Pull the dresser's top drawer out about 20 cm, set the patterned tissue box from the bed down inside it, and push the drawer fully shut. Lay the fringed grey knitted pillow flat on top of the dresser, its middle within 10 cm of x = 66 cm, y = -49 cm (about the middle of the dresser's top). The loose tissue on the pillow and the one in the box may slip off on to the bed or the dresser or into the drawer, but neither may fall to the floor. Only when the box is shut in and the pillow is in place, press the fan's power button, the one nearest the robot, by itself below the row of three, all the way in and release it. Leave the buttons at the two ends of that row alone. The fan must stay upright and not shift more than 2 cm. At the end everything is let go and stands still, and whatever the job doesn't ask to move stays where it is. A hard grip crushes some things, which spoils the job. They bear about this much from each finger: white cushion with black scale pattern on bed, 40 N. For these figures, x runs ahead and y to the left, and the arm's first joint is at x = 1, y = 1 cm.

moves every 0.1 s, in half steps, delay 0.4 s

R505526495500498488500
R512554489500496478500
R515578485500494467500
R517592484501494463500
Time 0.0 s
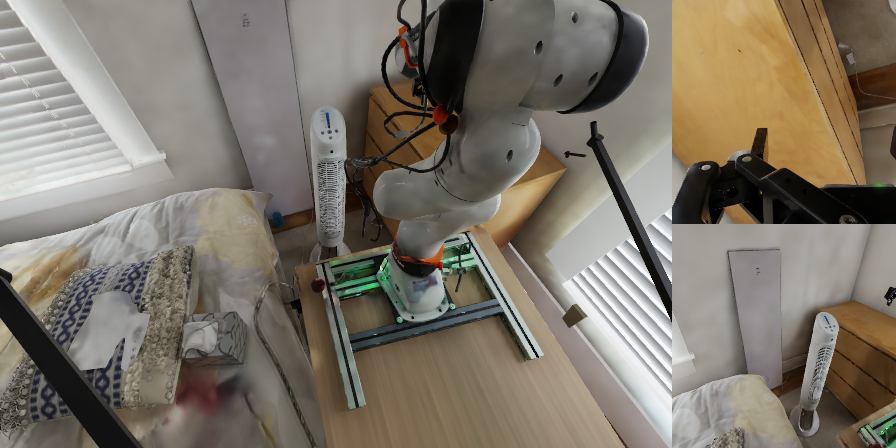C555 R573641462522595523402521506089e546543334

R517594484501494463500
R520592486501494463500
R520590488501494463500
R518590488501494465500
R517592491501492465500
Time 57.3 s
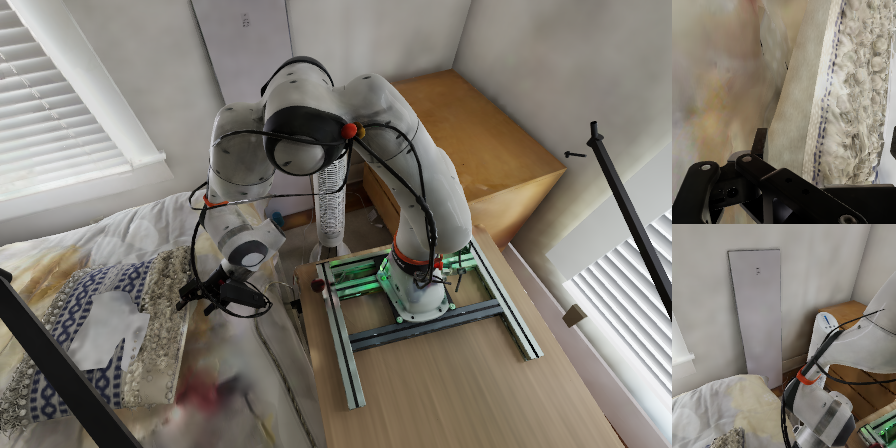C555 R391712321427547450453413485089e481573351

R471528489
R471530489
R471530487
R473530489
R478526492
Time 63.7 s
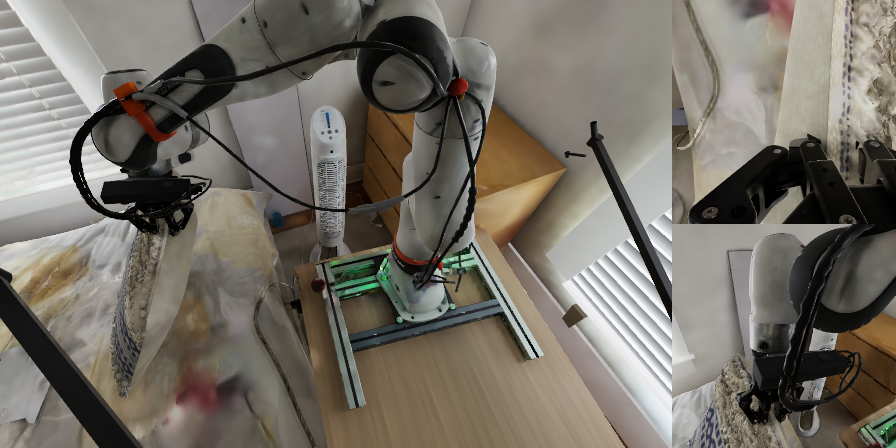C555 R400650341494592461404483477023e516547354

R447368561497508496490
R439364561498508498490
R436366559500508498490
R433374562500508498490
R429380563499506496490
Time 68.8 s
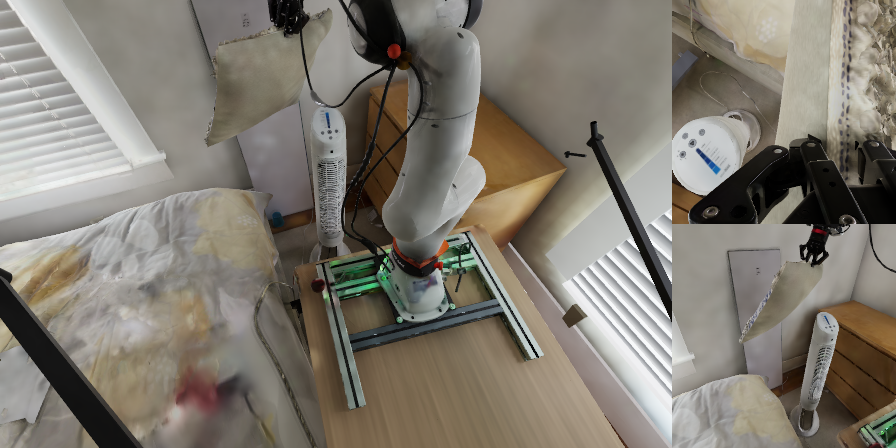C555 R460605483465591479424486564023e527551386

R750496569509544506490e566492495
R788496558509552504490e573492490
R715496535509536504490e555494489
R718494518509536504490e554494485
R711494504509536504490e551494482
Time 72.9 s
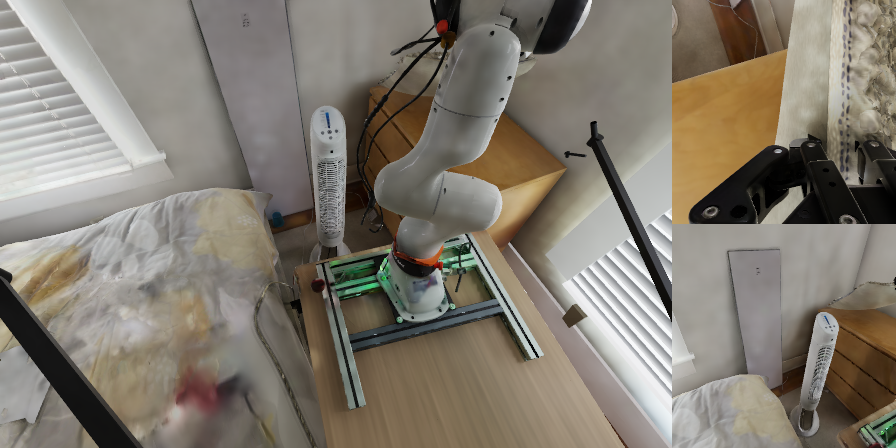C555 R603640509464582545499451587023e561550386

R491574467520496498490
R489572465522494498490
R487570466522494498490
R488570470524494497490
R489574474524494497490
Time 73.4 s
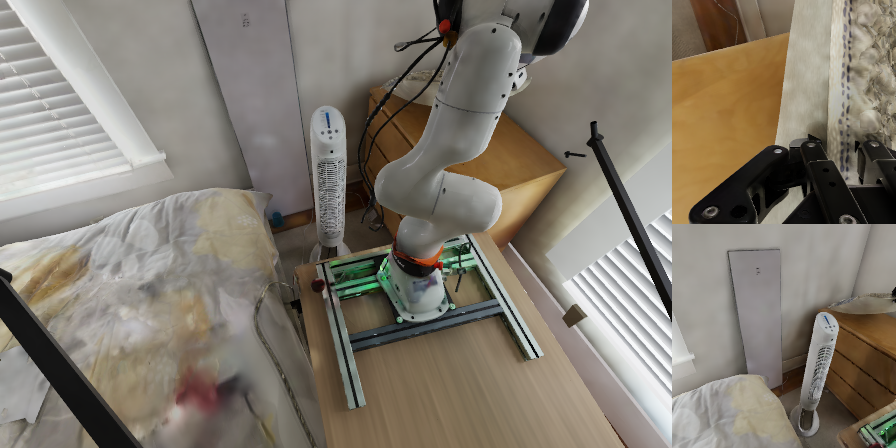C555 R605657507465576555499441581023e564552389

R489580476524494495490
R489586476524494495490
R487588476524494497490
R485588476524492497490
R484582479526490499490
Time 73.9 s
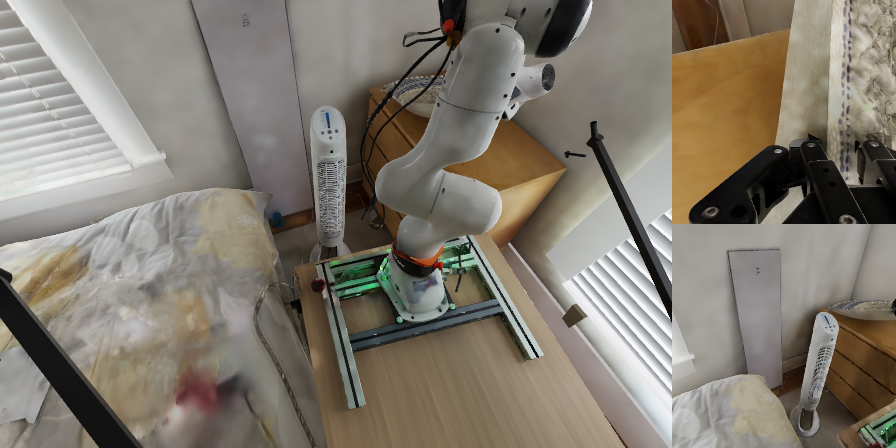C555 R605671500466567566498429571023e566553390

R484574481527490501490
R484568481529490501490
R482564481531490500490
R481546487524490499490
R483528495516492501490
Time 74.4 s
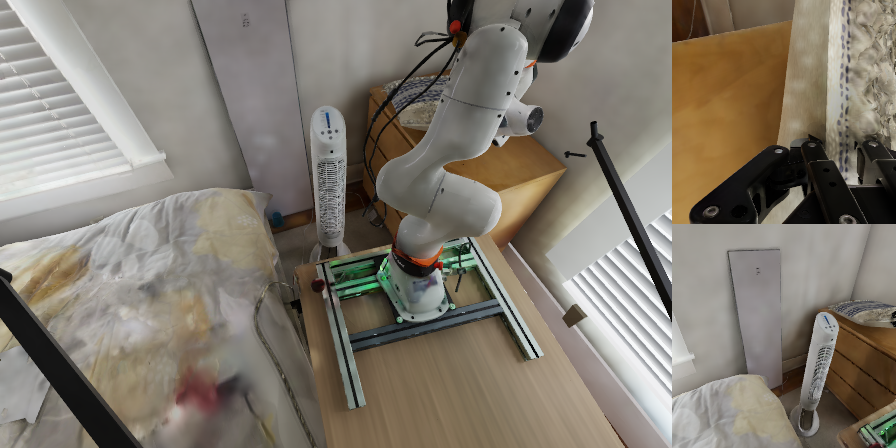C555 R605685494469557576496420559022e571557394

R482512501510492500540
R481504506506492501540
R481504506506492501540
R480506502503492504540
R484510499501494504540
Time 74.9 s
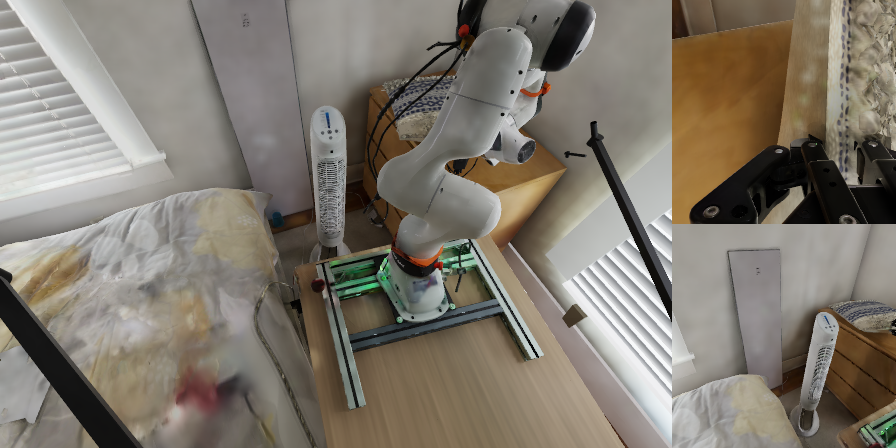C555 R605694490469548582495413549022e577562398

R487514496498496502540
R491516494498496502533
R491512496498496502525
R499498476498496502516
R507484454498498500507
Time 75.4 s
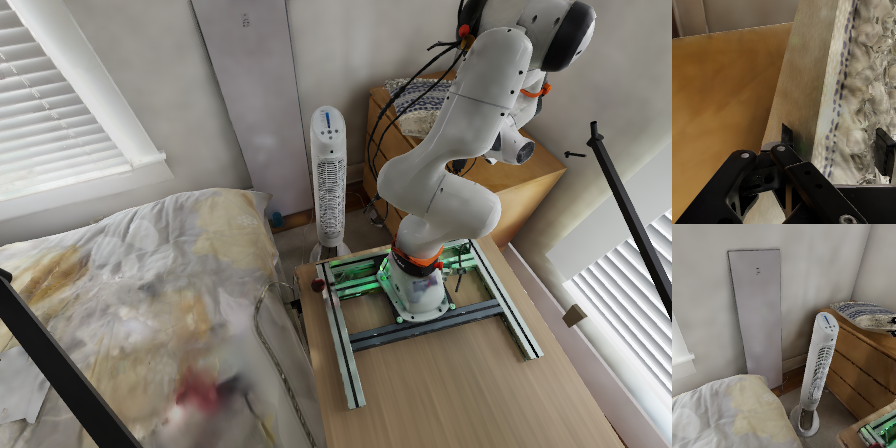C555 R604693492468545583494411546060e577562398

R511466433
R509446419
R487418425491508498477
R465396436485516497477
R441378446476520494460
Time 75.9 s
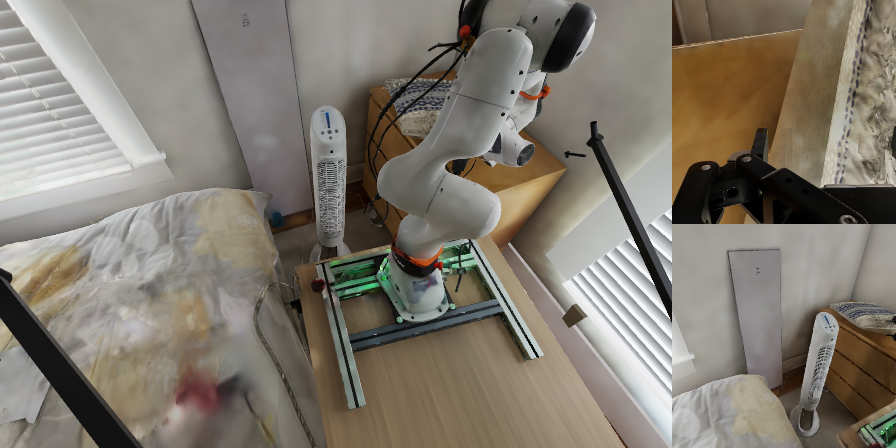C555 R603694489466545583494411546089e577562397

R425368451473524495467
R417362453472526493460
R417362449472528493463
R422366444474530493460
R425370441475530495460
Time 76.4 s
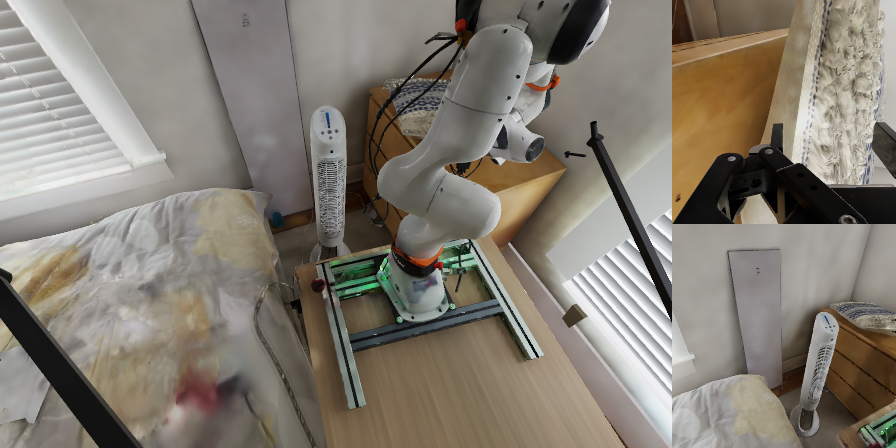C555 R602682480471550581494414551064e569552385

R449408449483522495469
R473444458489516498478
R495478466494512499487
R509500472494510501500
R508506480494508501500
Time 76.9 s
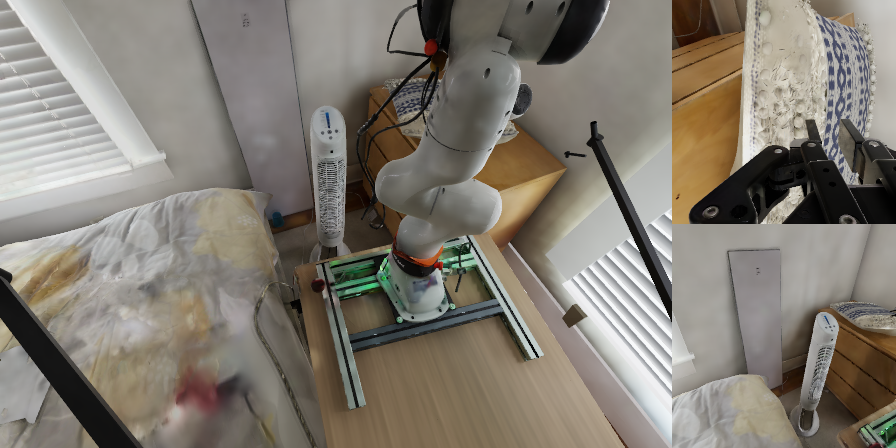C555 R587659476484564575499424565018e550542361

R509504484496506501500
R508500488
R505496493
R501494496
R498494498
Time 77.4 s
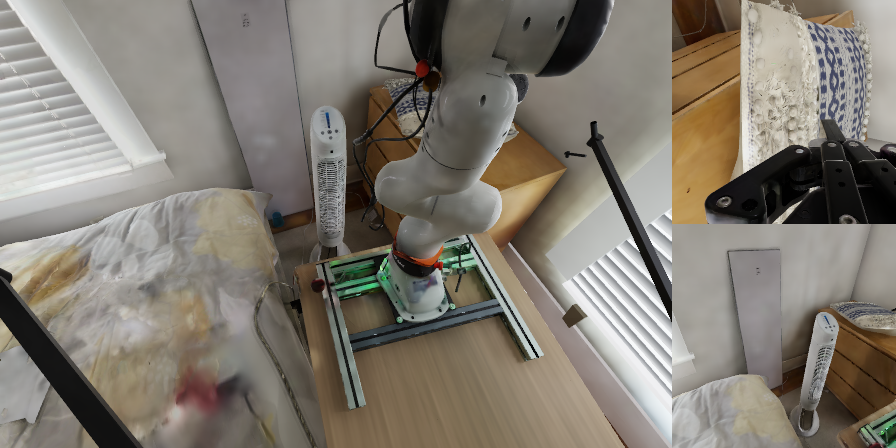C555 R584654473488566574501426567000e545541352

R496496501
hold
hold
hold
hold
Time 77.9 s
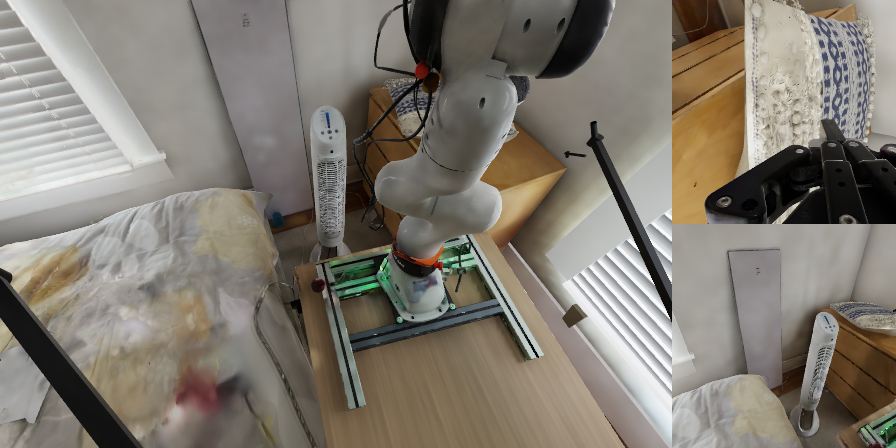C555 R585654471489567574502426567000e545541351

hold
R496502503e500500502
R485498509500494498500e501500504
R467496519499486496500e501500504
R445490529499476494500e501500506
R420484540497466494500e502500508
R398478551497456494500e502500510
R376476553497448494500e502500512
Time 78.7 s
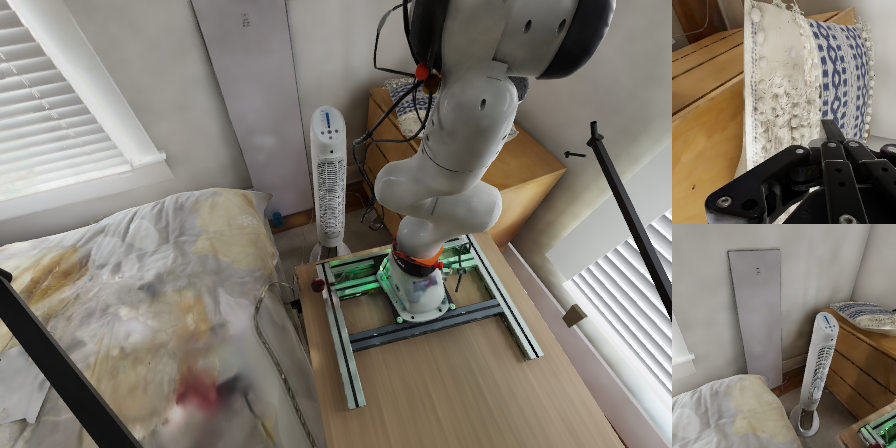C555 R584654472488567573501426568000e544541350

R359478550495442493500e503500514
R345482541492438489500e501500518
R335486530489432488500e502500520
R327490520489430484500e501500524
R326496506486428482500e499500527
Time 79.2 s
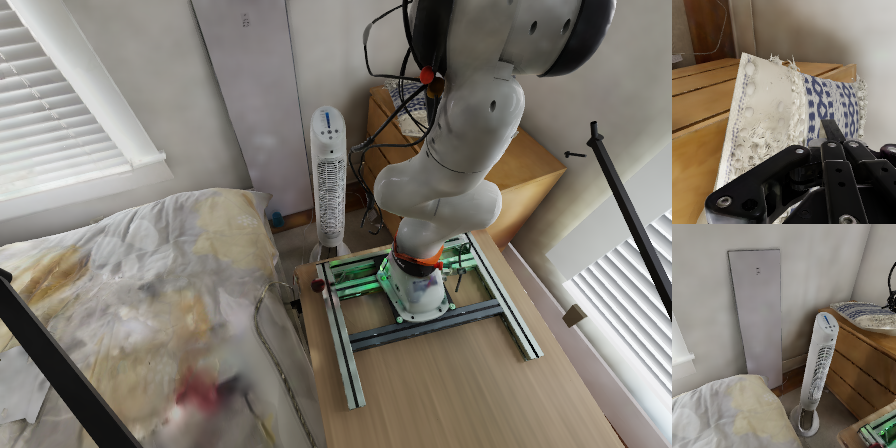C555 R567651478474570566479429567000e545541350

R327502493484428479500e498500529
R335508481483428475500e498500533
R348510471482428471500e496500533
R360512462481430467500e494500534
R375514457483434465500e492500534
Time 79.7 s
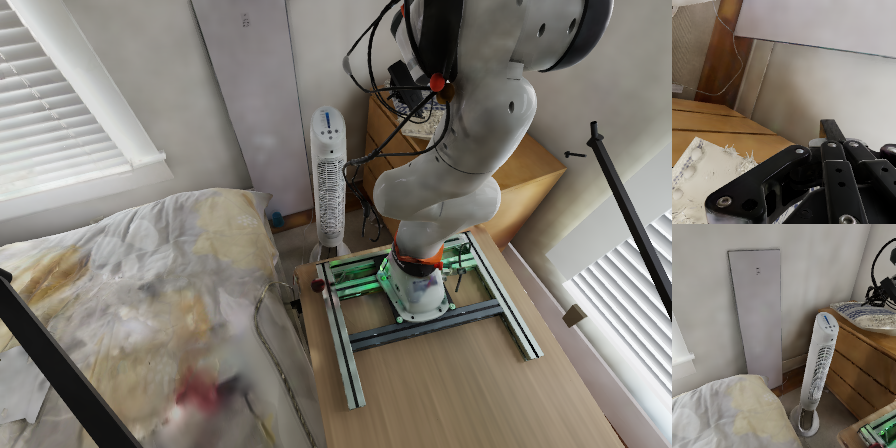C555 R535648480458578546443438554000e545541350

R392514456484438462500e492500532
R408512457486444462500e490502531
R423510460490448461500e488502531
R436508466492454461500e487502529
R448506472495458462500e487502527
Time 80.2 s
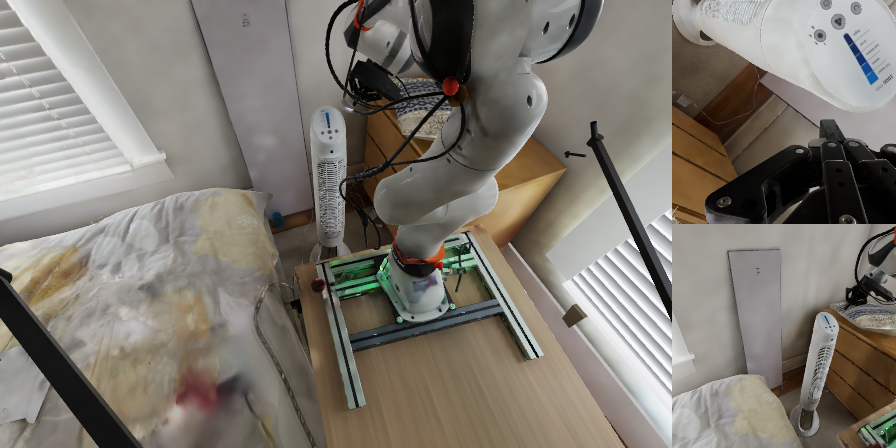C555 R508648472463591520412459525000e545541352

R459502476495464464500e487502527
R468500482496470468500e487502525
R475500489495476473500e487502525
R482500493496482478500e486502523
R489502498495488485500e488502523
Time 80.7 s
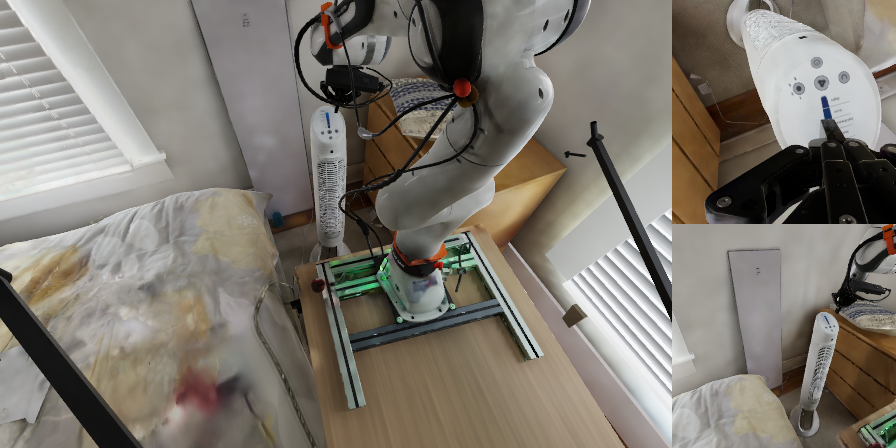C555 R494649464484598511401484495000e544541353

R496506499494492489500e488502521
R500506500493496493500
R500506502491498496500
R500506502491500496500
R500506502491500496500
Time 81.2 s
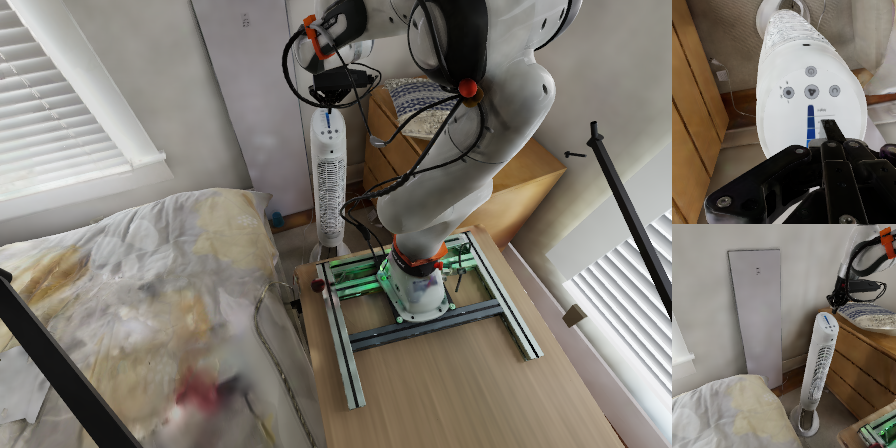C555 R489648461496599512402498482000e543541354

R500506502493500495500
R501504504
hold
hold
hold
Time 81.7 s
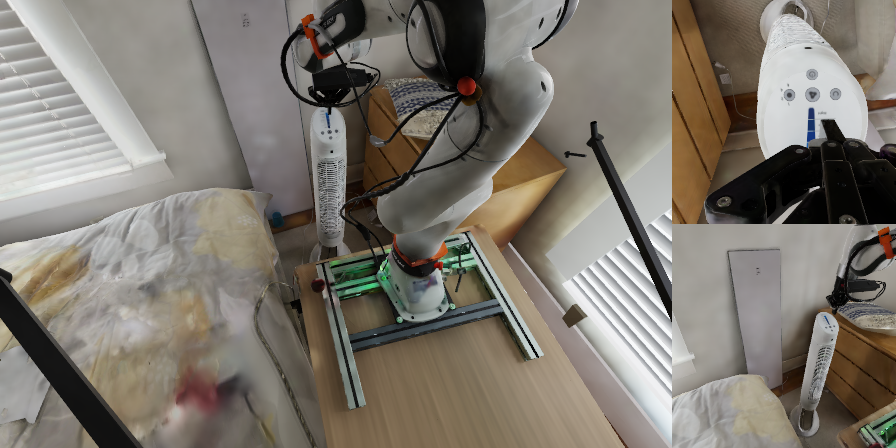C555 R489648461498599510402500481000e543541355

hold
hold
hold
hold
hold
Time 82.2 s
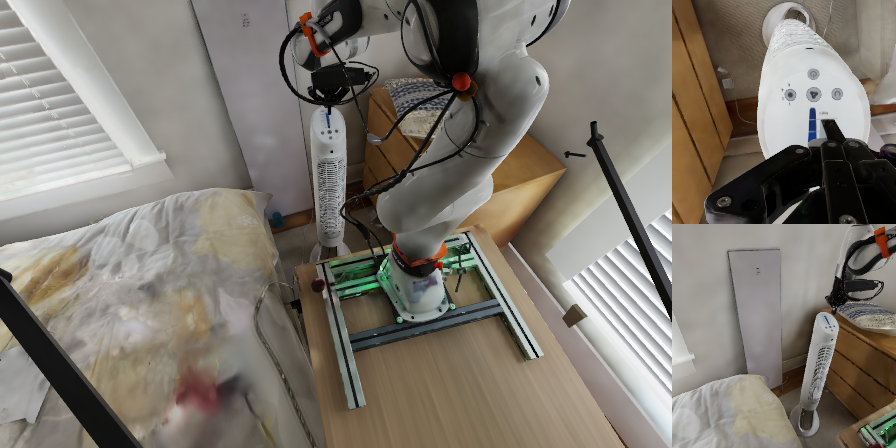C555 R489649462499600508402500481000e542541357

hold
R503522485
R507548474
R509570464
R509580464
R505564473
R502556481
R498550490
R497540496
R496540499
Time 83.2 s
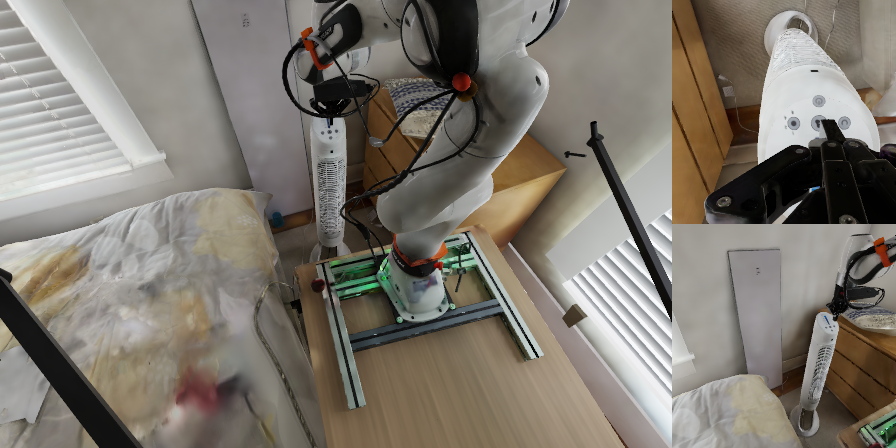C555 R491657457500600507402501480000e542541357

R496538503
R494536503
R494534503
R494532503
R496526503
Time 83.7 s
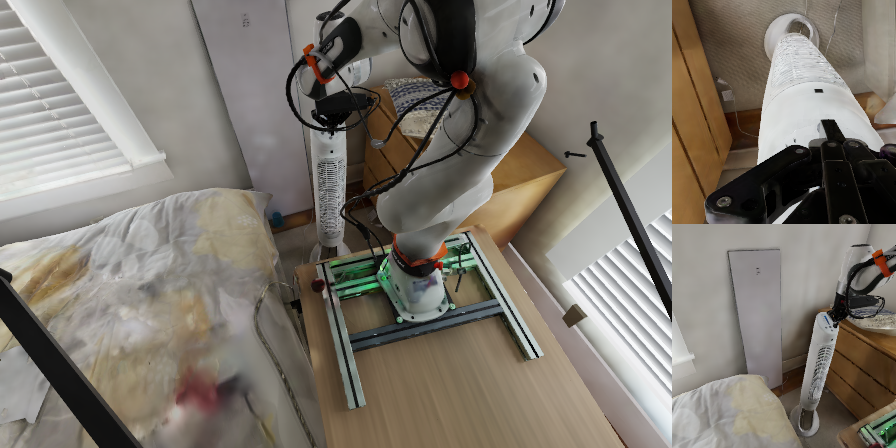C555 R491664455500600507402501480000e541542358

R496526503
R497528505
R497524505
R497520505
R497516505
